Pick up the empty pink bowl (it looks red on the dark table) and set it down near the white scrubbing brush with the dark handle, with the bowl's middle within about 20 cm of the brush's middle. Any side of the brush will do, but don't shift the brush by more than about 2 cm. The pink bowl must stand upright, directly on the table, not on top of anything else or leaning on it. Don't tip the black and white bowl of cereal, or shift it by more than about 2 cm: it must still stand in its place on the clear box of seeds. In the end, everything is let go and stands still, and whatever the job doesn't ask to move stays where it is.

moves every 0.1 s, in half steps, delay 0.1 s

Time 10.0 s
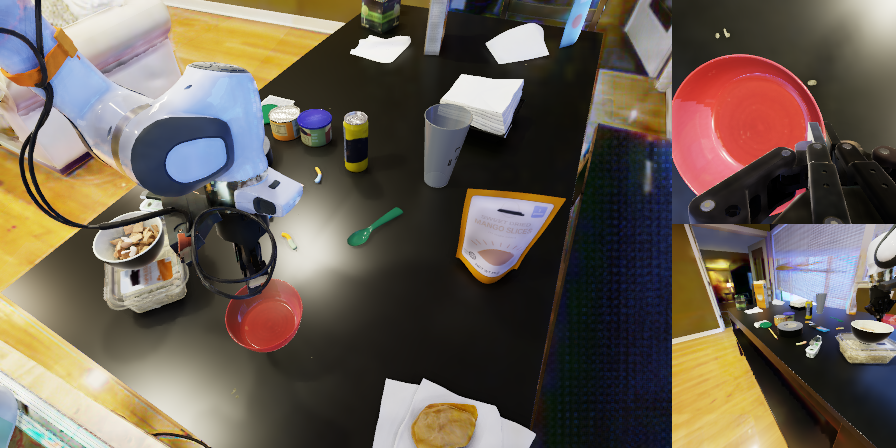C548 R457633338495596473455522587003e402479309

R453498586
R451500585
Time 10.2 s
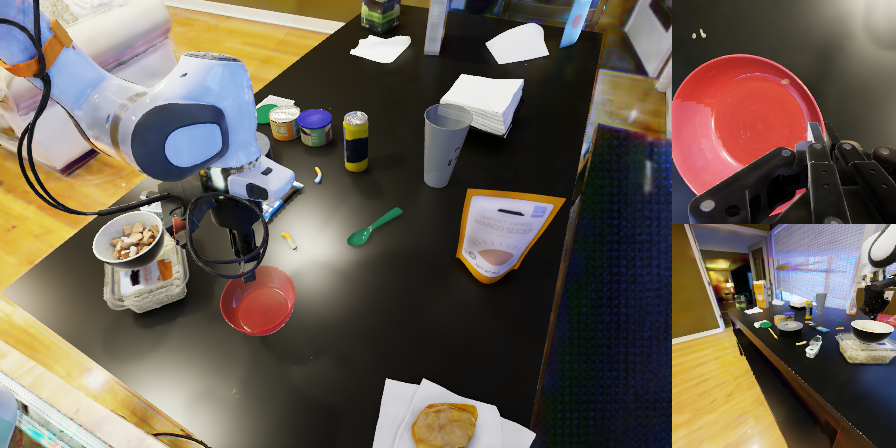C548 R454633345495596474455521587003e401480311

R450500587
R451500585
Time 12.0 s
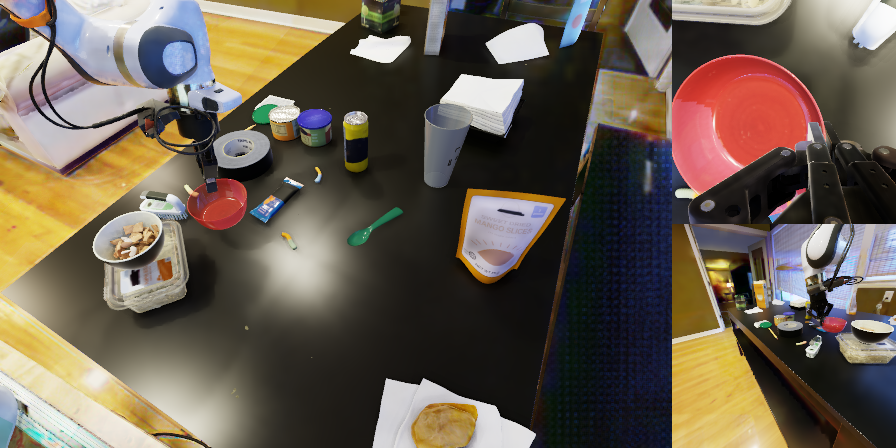C548 R425635401495596473455522586003e396493334

R485540526
R489534517
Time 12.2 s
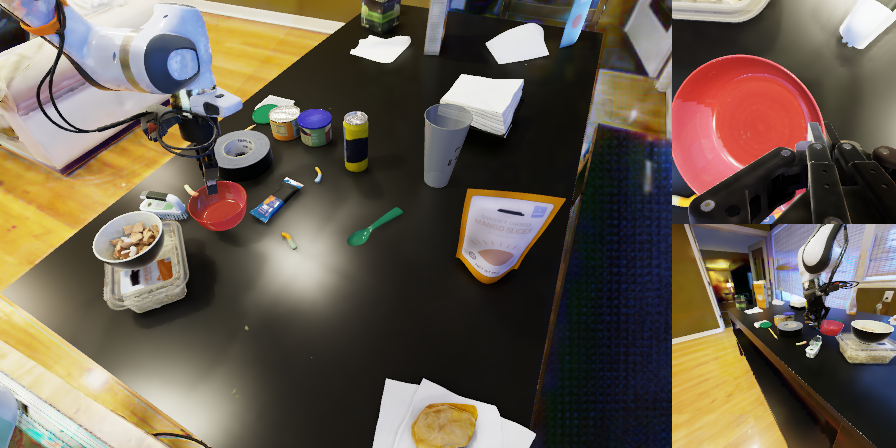C548 R424639403494596472455522586003e397496336

R492528512
R492524507
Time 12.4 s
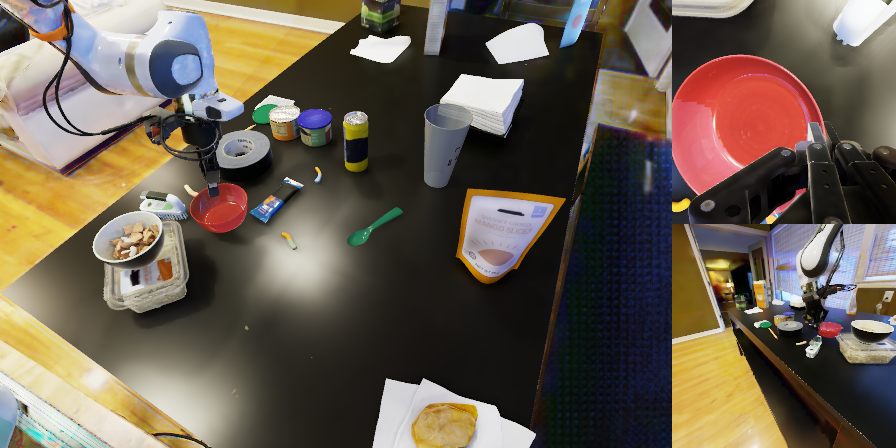C548 R424641403494596472455522586003e397498338

R491522504
R491522504
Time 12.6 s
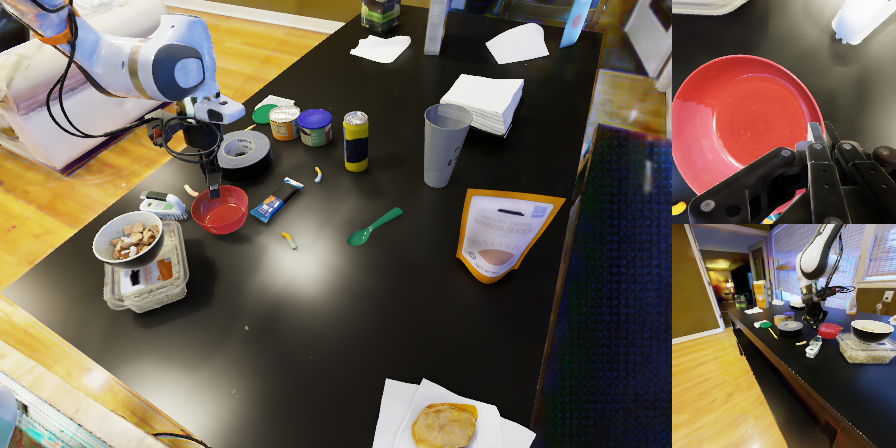C548 R424643403494596471455523586003e398499339

R493522505
R492522507
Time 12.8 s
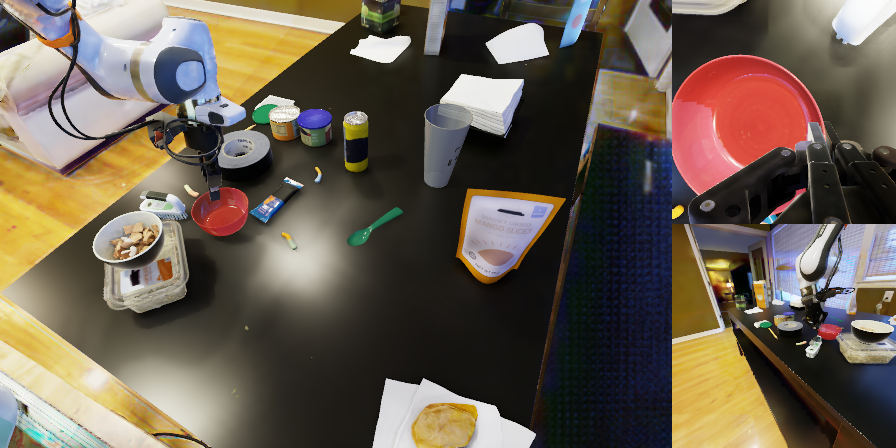C548 R424644403493595471455523586003e398499339

R494518508
R494514508
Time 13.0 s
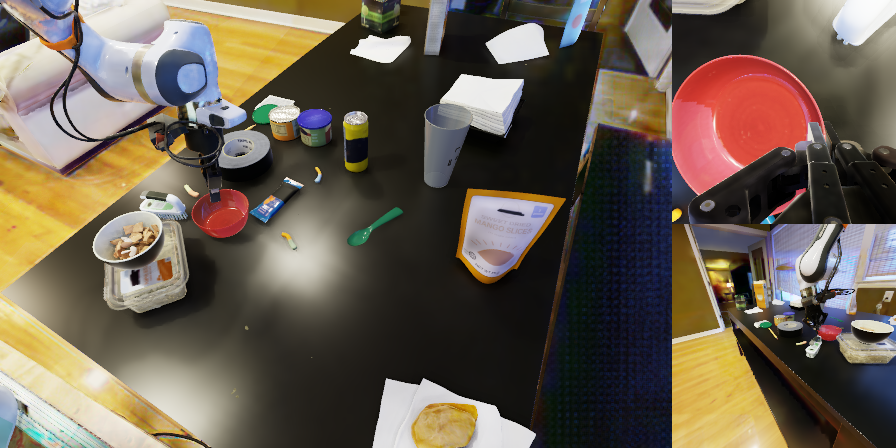C548 R424645403493595471455523586003e398500340

R494510508
R494506508
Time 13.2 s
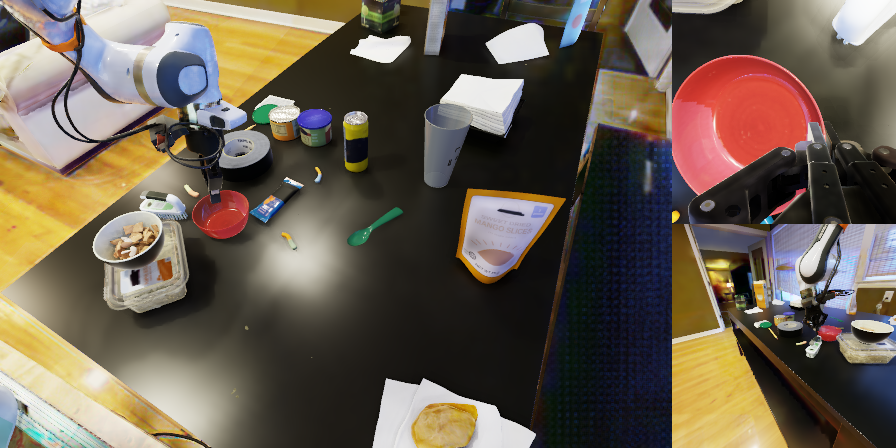C548 R424646403493595470455523586003e398501340

R494506508
R495504506
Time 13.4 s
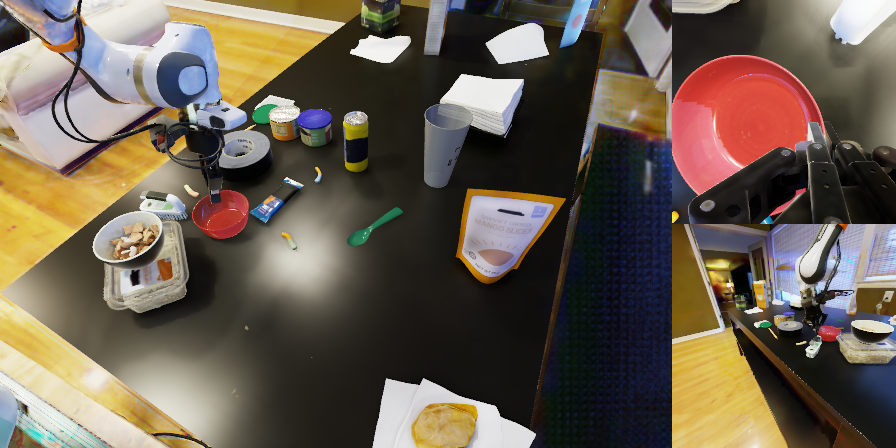C548 R423646404493596471456523587003e398501340

R499504502
R503504499
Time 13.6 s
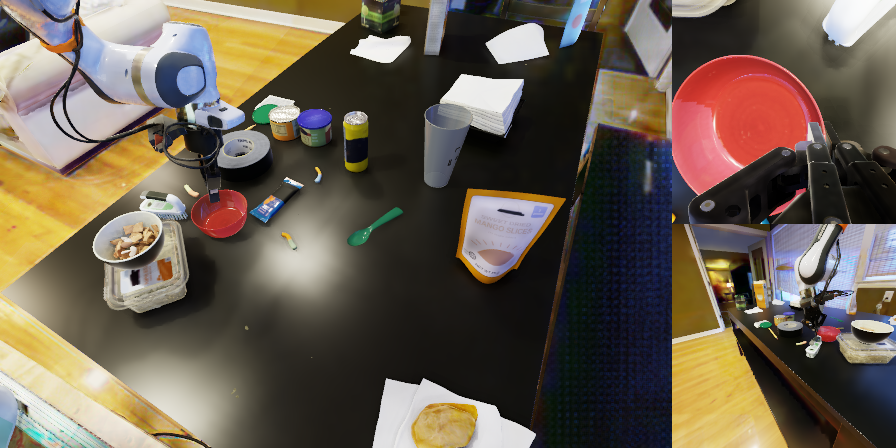C548 R422646404494596471456523587003e398501340

R506502496
R506502496
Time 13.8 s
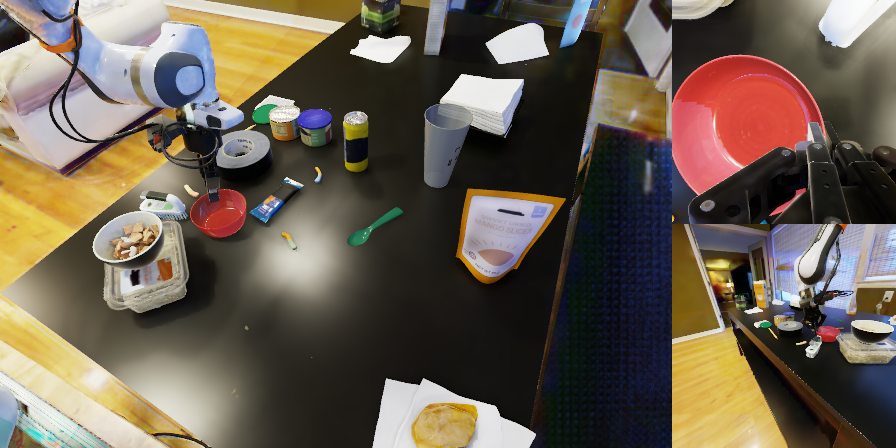C548 R423646405494596471457523587003e398501341

R504502496
R504502496
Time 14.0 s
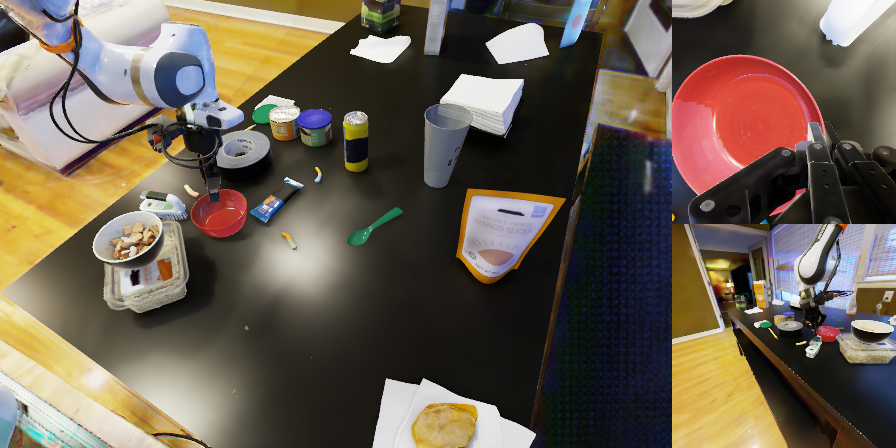C548 R423646405494596471456523587003e398501341

R504502497
R502502496
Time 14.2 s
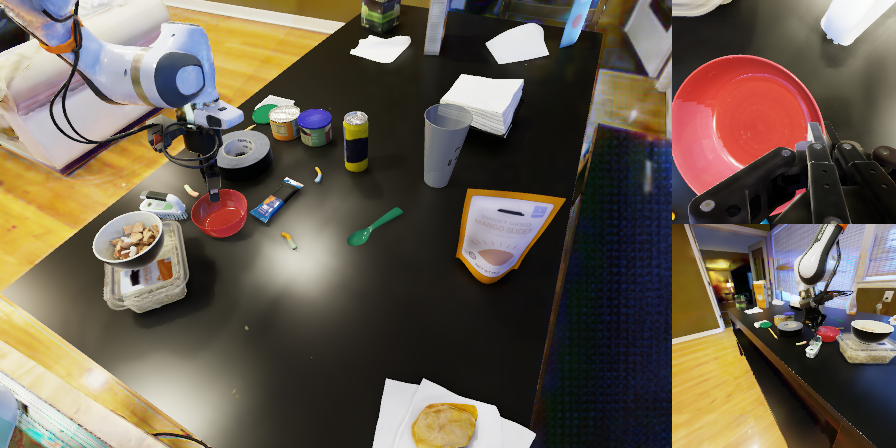C548 R423646404495596471456524587003e398501341

R502502496
R502502496
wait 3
R499502497500500500536
R499502497500500500536
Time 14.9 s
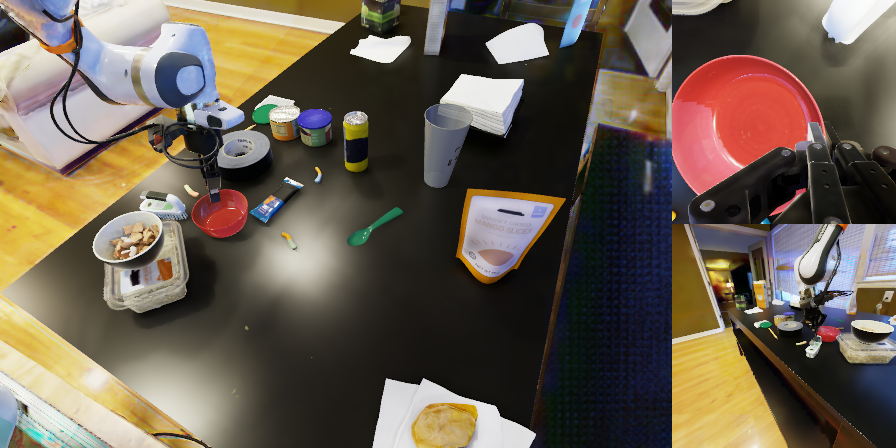C548 R423646404495596471456524587005e398501341

R499502497500500500534
R497498501502500501525
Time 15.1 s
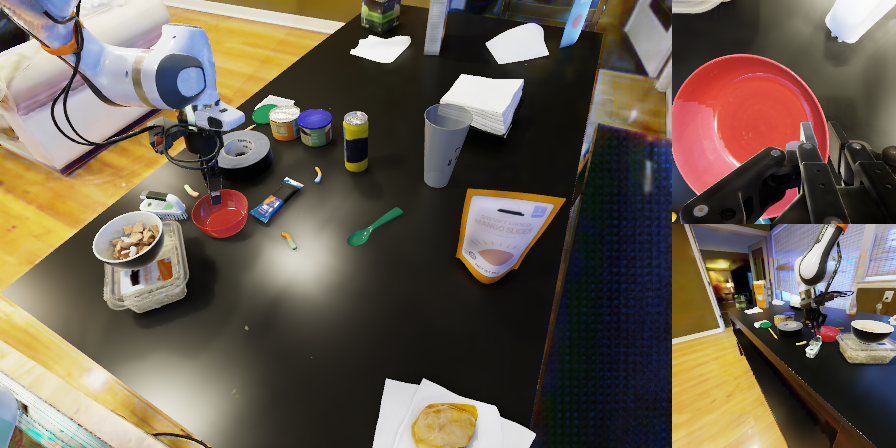C548 R424647404495596471456524587024e398501341

R496492504502500501516
R496490504502500501507
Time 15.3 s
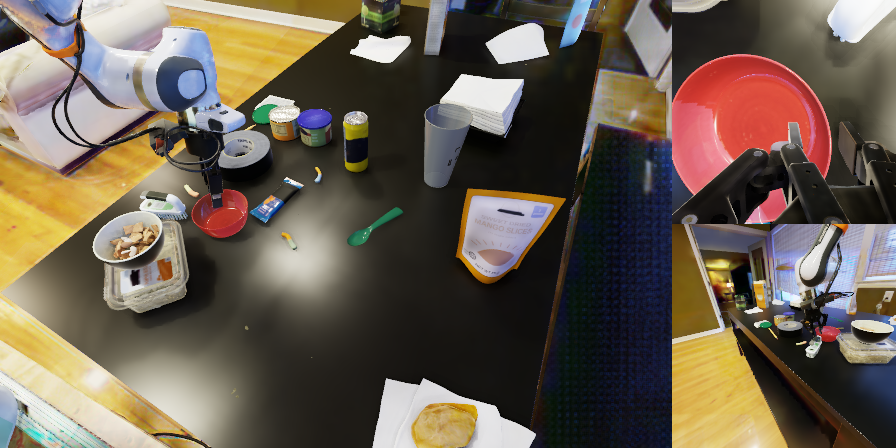C548 R424647404495596471456524587040e398501341

R496490503
R496490503
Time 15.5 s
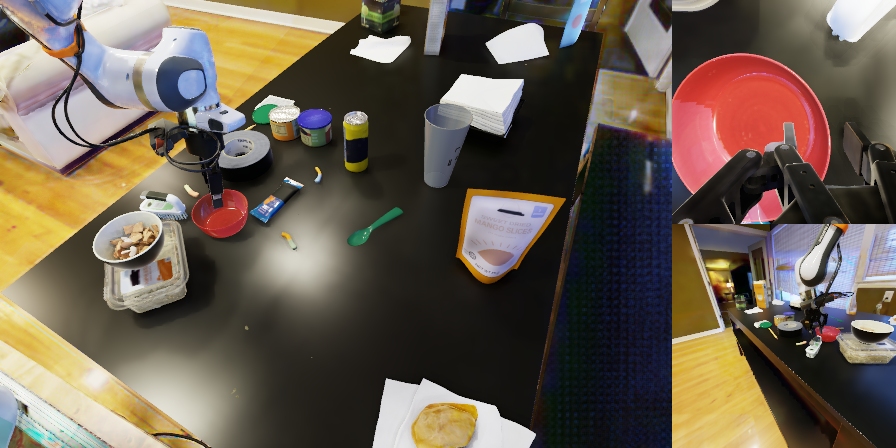C548 R424647404495596472456523587040e398501341

R496490503
R495492502
R496494500
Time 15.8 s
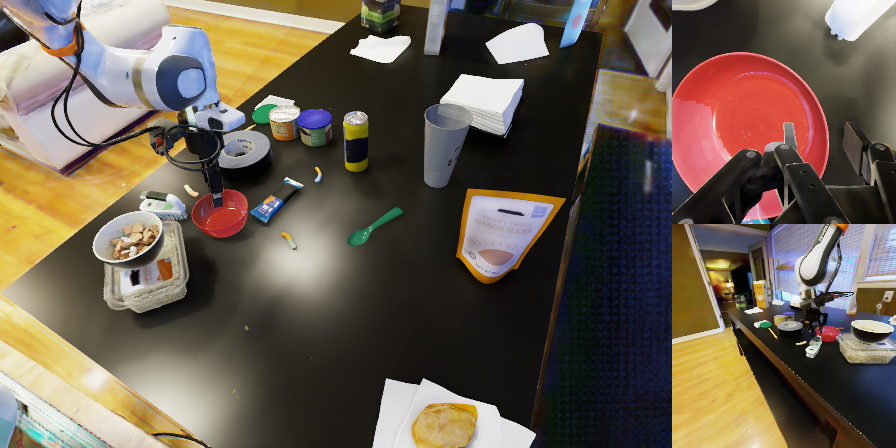C548 R424647404495596472456523587040e398501341

R496496498
R496498494
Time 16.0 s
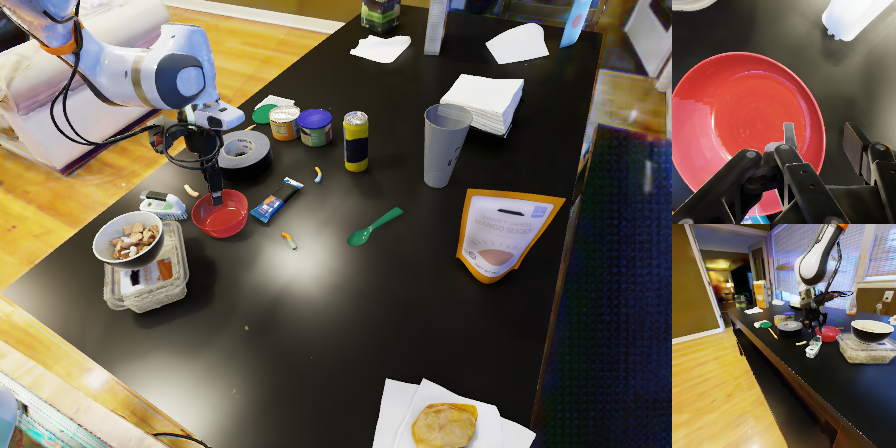C548 R423646405495596472456523587040e398501341

R499472502
R501444512
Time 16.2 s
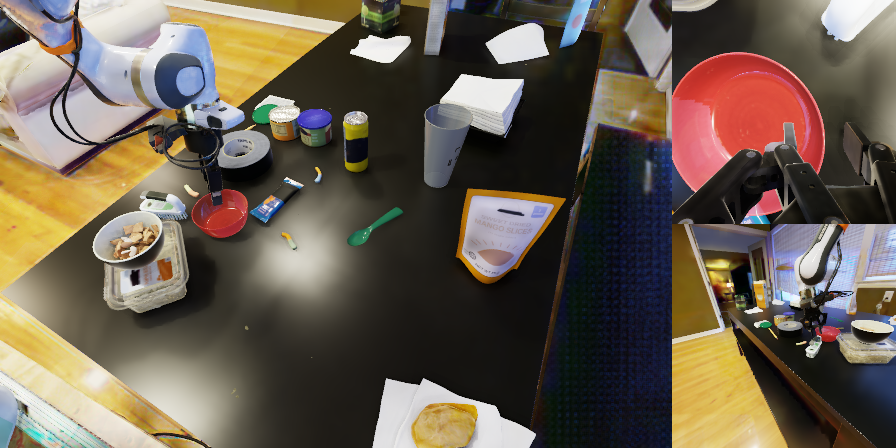C548 R423646405495596472456523587040e398500340

R503398517499500502533
R501362521497500501533
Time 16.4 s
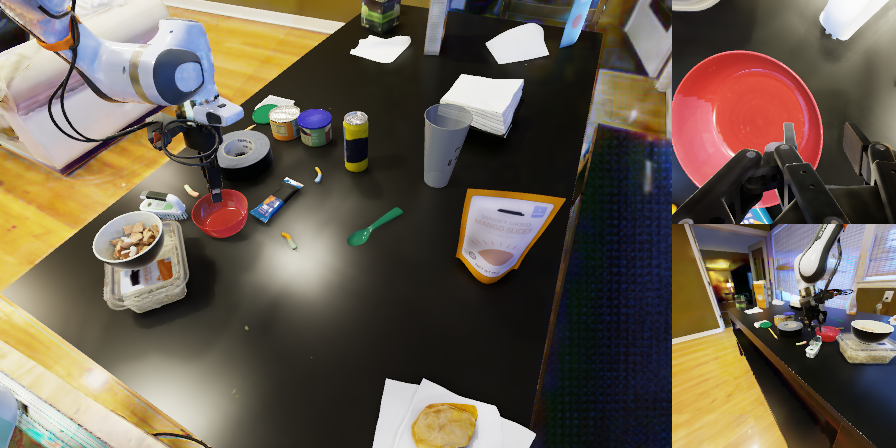C548 R424641406496596473456523587042e397498339

R501360516496500503540
R498372508498500504536
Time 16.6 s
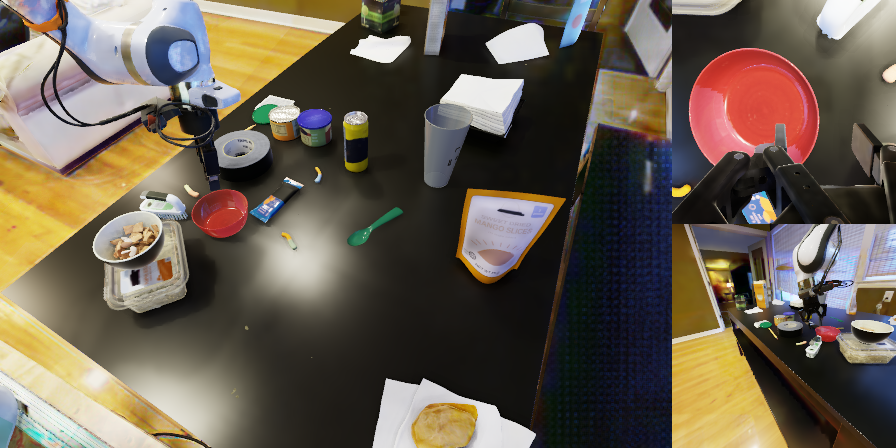C548 R424631408497596473456523587061e395494335

R497420501498500504526
R495462497497500505518
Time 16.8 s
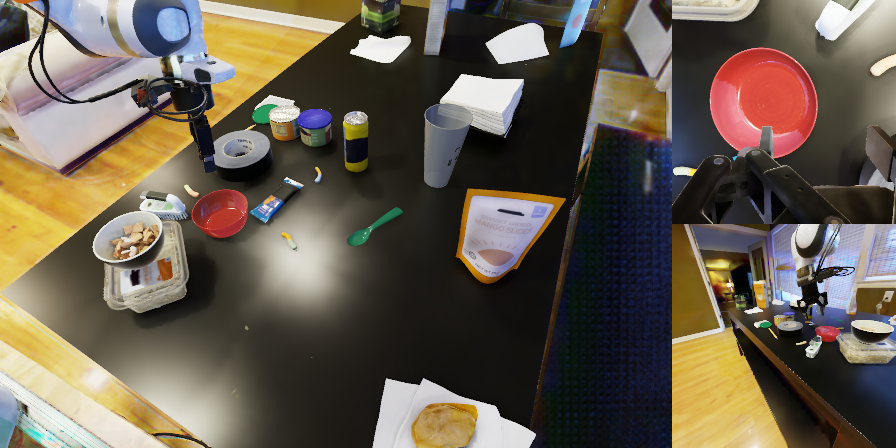C548 R425621409497596473457523587079e394490332

R494494495497500505508
R494508495496500507500
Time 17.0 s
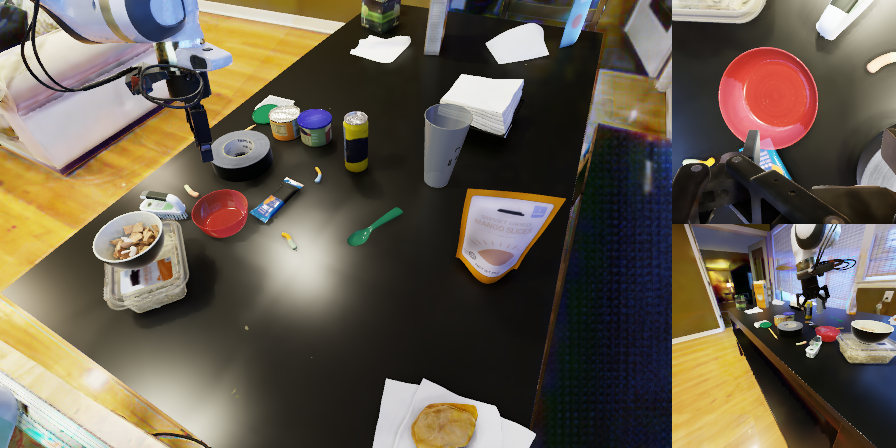C548 R425619408497596473457523587088e393489331

R494508495496500507500
R496506500497500505500
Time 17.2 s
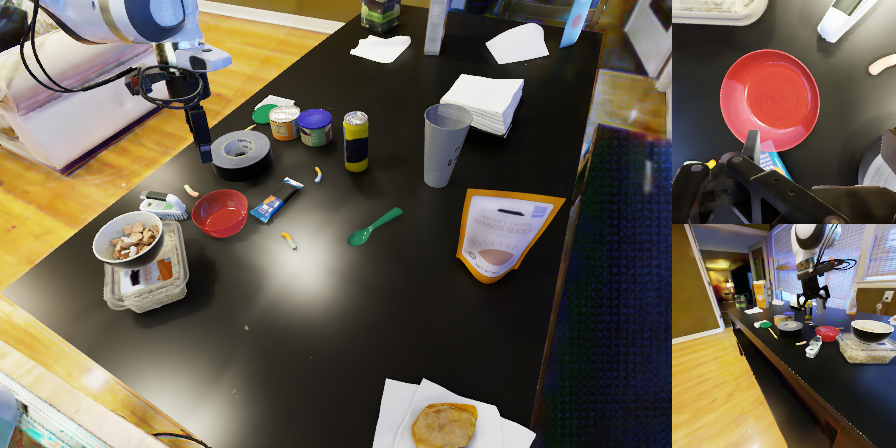C548 R424620408497596472457524587088e393489331

R497506501
R500506504
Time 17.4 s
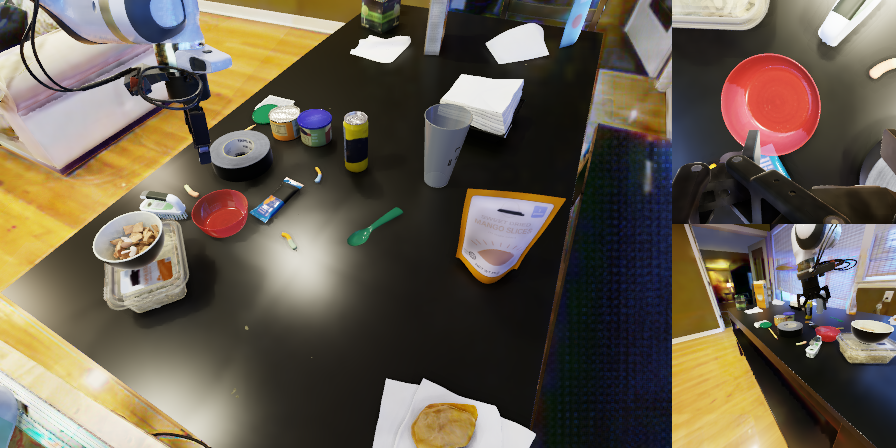C548 R424620407496596472457524587088e393489331

R502504505
R504502506
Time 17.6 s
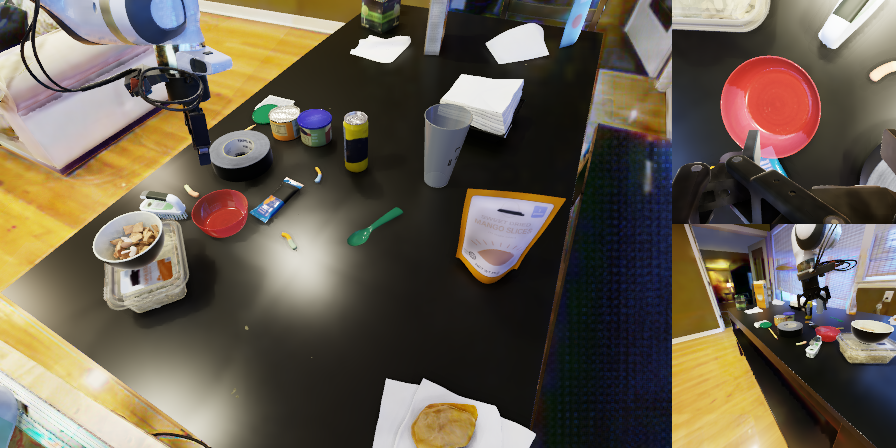C548 R424621407495596472456523587088e393489332

R504500506
R502500505
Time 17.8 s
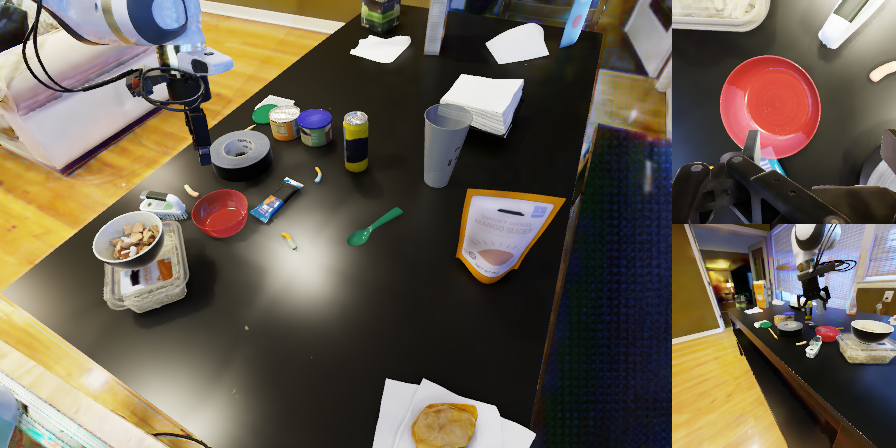C548 R424621407495596472456523587088e393490332

hold
hold
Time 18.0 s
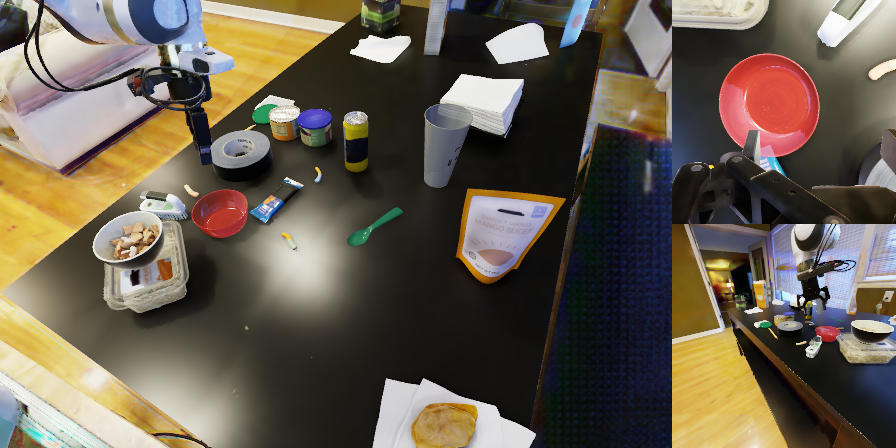C548 R424621408495596472456523587088e394490332

hold
hold
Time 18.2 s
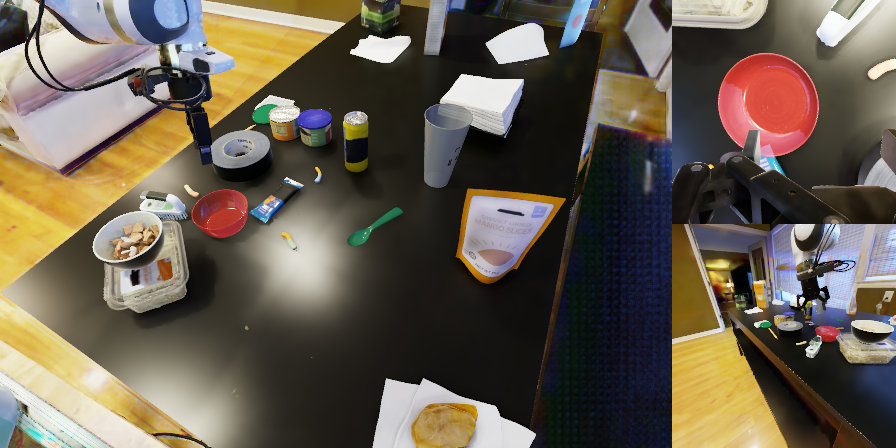C548 R424621408495596472456523587088e394490332

hold
hold
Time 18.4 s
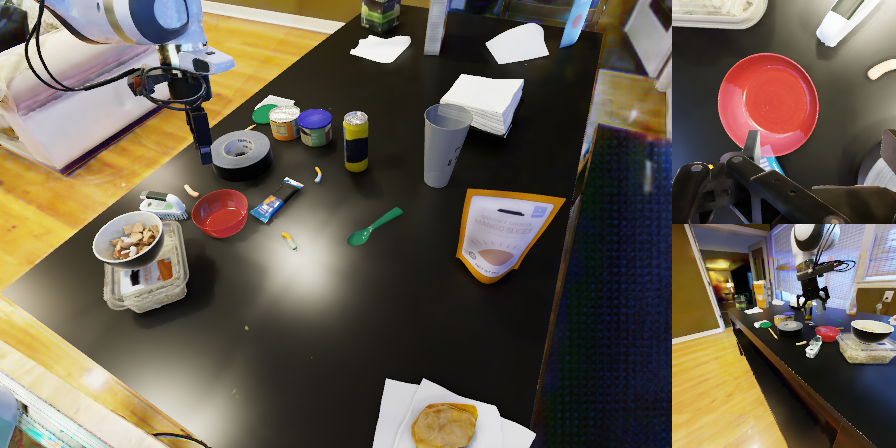C548 R424621408495596472456523587088e394490332

hold
hold
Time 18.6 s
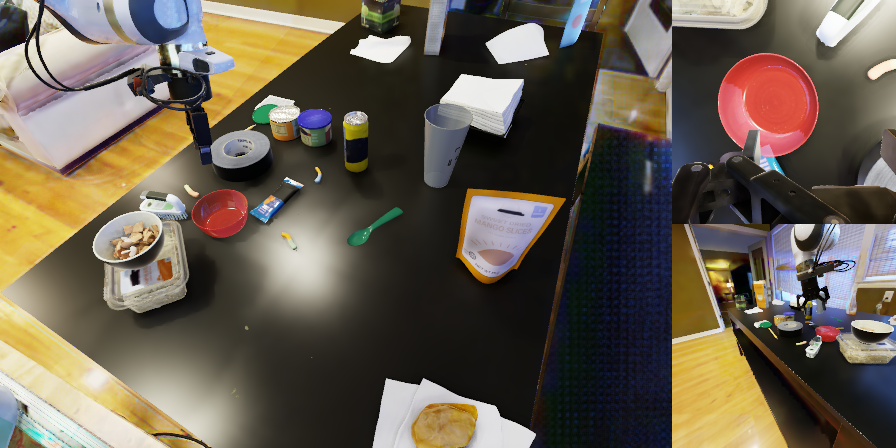C548 R424621408495596472456523587088e394490332

hold
hold
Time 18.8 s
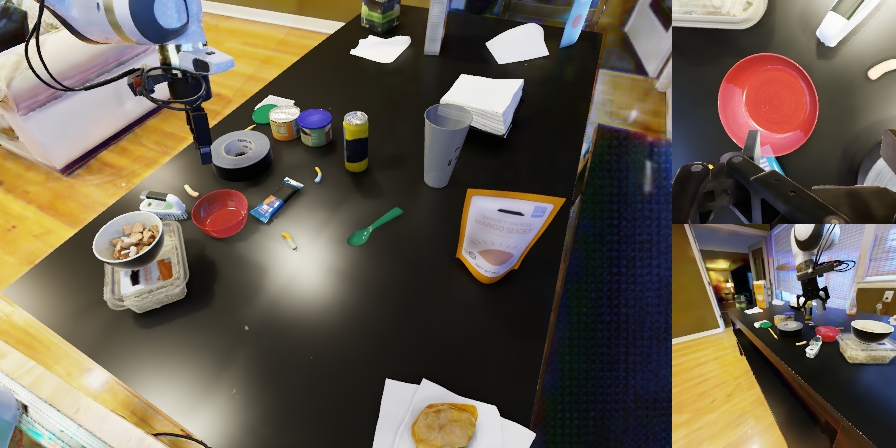C548 R424621408495596472456523587088e394490332

hold
hold
